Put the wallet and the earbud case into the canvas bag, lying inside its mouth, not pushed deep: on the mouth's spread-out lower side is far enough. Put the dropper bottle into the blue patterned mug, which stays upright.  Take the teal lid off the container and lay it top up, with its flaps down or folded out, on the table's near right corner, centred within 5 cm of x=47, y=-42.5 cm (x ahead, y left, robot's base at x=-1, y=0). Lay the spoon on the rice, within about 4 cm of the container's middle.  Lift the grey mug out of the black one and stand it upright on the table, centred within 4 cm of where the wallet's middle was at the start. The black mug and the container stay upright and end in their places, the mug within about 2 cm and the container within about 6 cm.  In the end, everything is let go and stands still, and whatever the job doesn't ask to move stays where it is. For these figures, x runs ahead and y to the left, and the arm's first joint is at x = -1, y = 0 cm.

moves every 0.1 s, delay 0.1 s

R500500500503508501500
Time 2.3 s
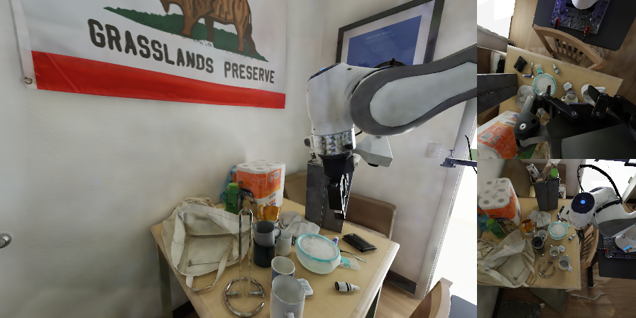C512 R568557357530595511448526418088e645464286

R500500500505516502500
R500500500512537504500
R500500500517554506500
R500500500521564507500
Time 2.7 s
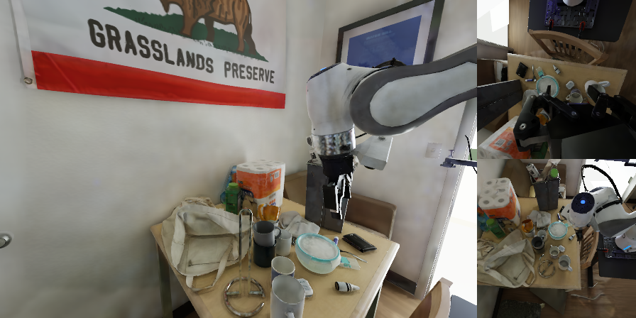C512 R568557356530595511437529428088e645464286

R500500500516551506500
R500500500517554506500
R510507508514546507500
R519515515513540507500
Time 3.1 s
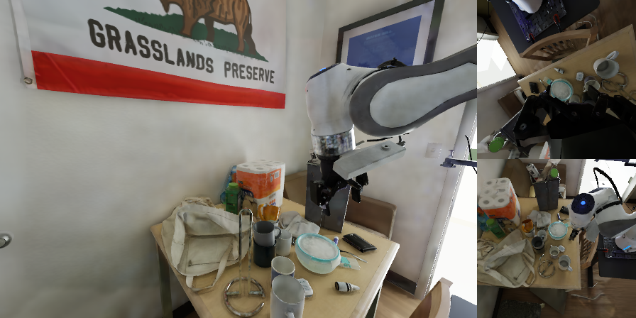C512 R568558356531594511407532485088e645464286

R527522520511533508500
R533525522510530508500
R537524522510528508500
R538523521510527508500
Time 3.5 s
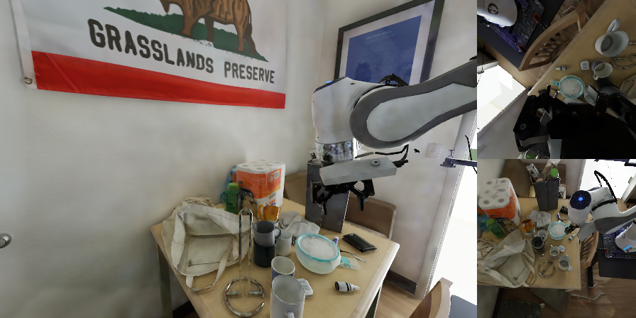C512 R573564363528595511406526521088e645464286

R538522521510527508500
R537522520510527508500
R537521521510527508500
R537521521509526508500
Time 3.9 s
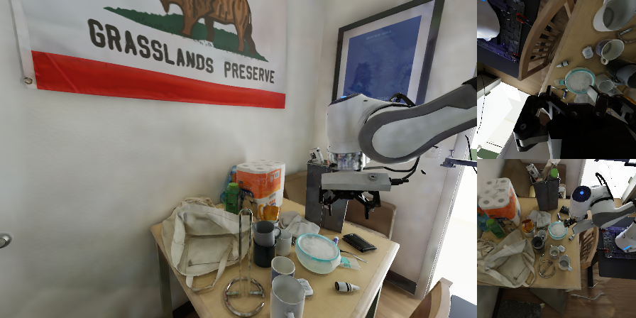C512 R582572370524597511414516548088e647464285

R537521521509526507500
R536521521509526507500
R536521521509527507500
R535521521509527508500
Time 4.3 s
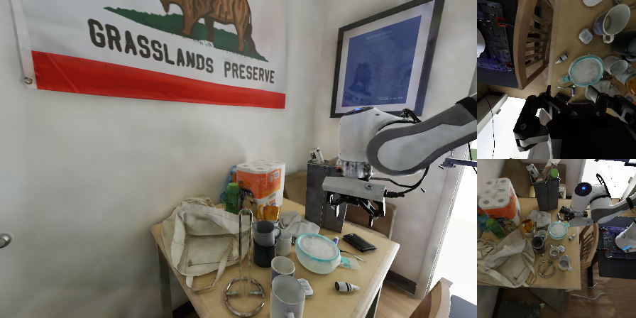C512 R591579378519597512428505570088e648464285

R535522522508527508500
R534523522507527508500
R534524523506526508500
R533525523506526508500
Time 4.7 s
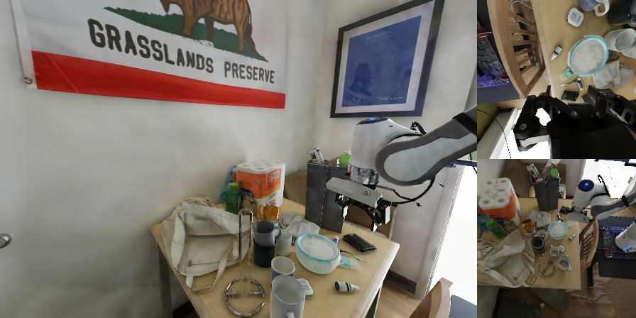C512 R600585385514598515450494586088e648464287

R532526523505527508500
R532526523505527508500
R531526524505527509500
R531527524504527509500
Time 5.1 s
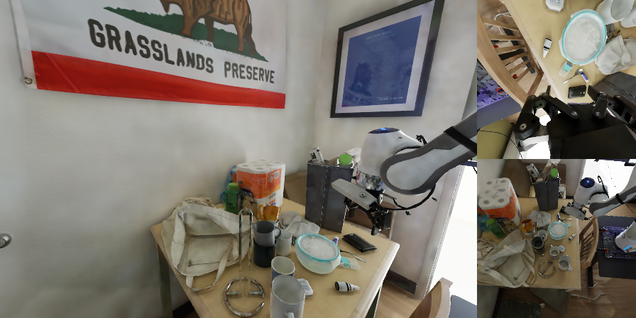C512 R609592392509598516475486596088e648465292

R532527524503527509500
R531528524503527510500
R530528524502527510500
R529528524502527511500
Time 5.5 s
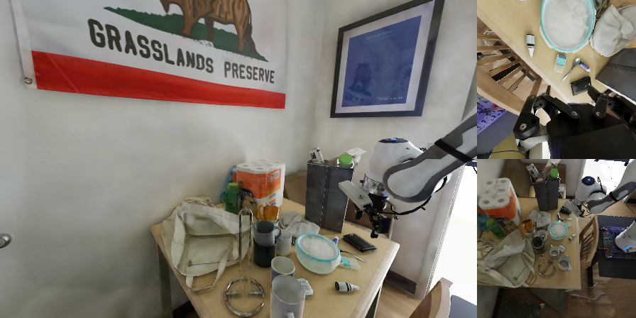C512 R618600400504598518503481598088e647466299

R528528524501528511500
R528527525501528511500
R526525525500528510500
R524524526500528510500
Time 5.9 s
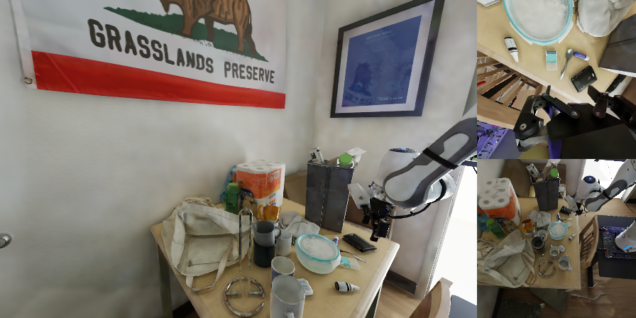C512 R627608406499598519530482594088e647468308

R522523525500528509500
R521522524500528509500
R519520523499529508500
R518519522499529508500
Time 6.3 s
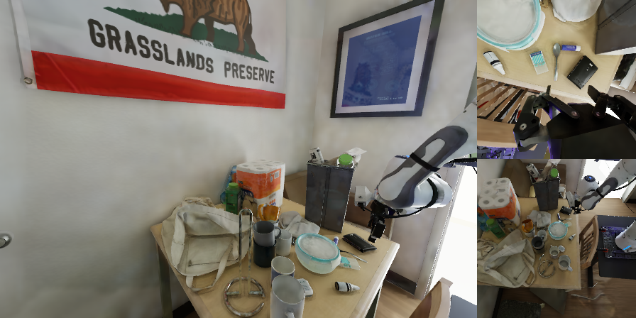C512 R633613411496598520553485583088e647470316

R516518521499529508500
R515518519499529508500
R514520518498529507500
R514522518498529507500
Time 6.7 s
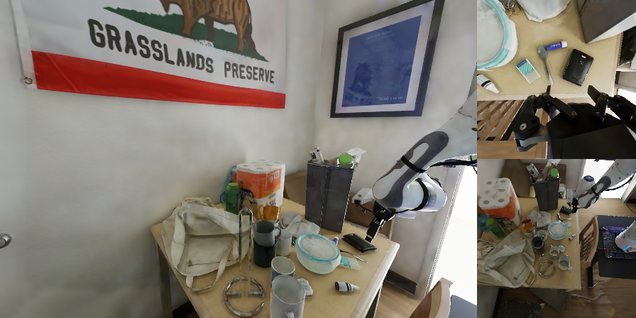C512 R639619417494598520577492563088e647474324

R511524517499526506500
R509524516499521505500
R507523514499517504500
R505520512499514503500
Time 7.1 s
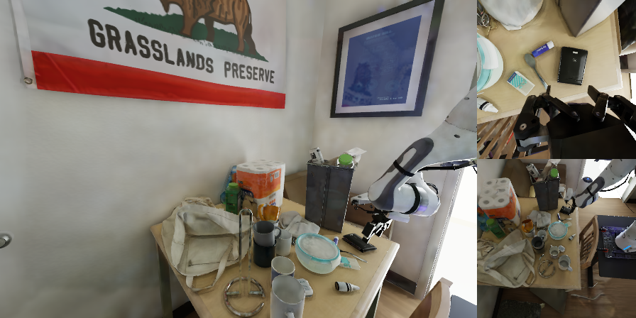C512 R642625420493598520590497543088e647478330

R504514510500511503500
R502511508500508502500
R502509507500505502500
R501509506500504502500
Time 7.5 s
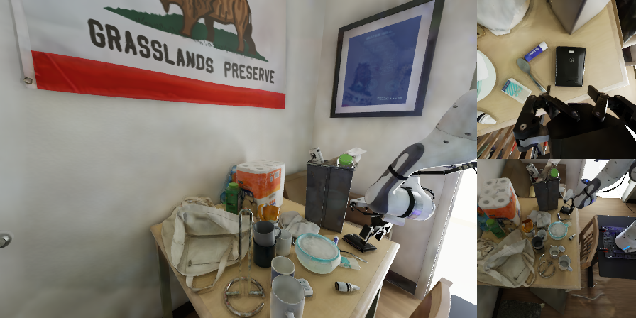C512 R643630422494598520593499536088e646481334

R500510506500504502500
R500510506501503502500
R499509506501503501500
R499506505
